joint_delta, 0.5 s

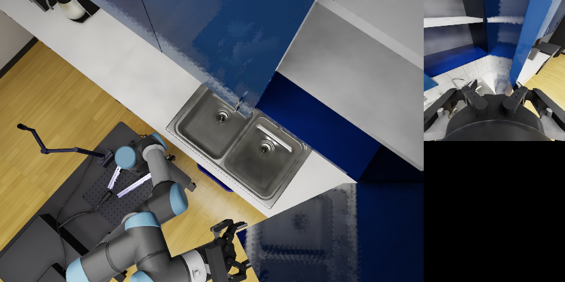R joints -293 -42 -41 -30 -35 -62, 106 -604 812, 67 -53 -52, -62 -78 -1, 85. Camera 172 -429 1480, 14 11 -98, 61 -79 0

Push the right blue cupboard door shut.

R540435484737505313501
